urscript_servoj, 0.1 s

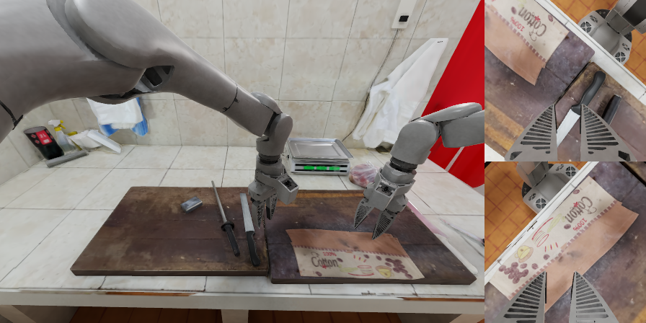R joints 78 -60 -156 -89 11 27 58, 470 -377 115, -5 7 -100, 75 66 1, 46. L joints -66 -1 135 -80 -44 6 -56, 501 -45 128, 0 0 -100, -63 77 1, 45. Base. Camera 54 28 643, 84 0 -54, 0 -100 0
servoj([1.3531, -1.0404, -2.7220, -1.5537, 0.1844, 0.4655, 1.0042]) # right
rq_move(157) # right
servoj([-1.1442, -0.0190, 2.3479, -1.3941, -0.7666, 0.1052, -0.9855]) # left
rq_move(159) # left
set_base([0.000, 0.000, 0.0000])

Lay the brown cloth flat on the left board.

servoj([1.3566, -1.0498, -2.7285, -1.5390, 0.1156, 0.5349, 0.9808]) # right
rq_move(156) # right
servoj([-1.1374, -0.0435, 2.3420, -1.3796, -0.7431, 0.0760, -0.9891]) # left
rq_move(157) # left
set_base([0.000, 0.000, -0.0001])
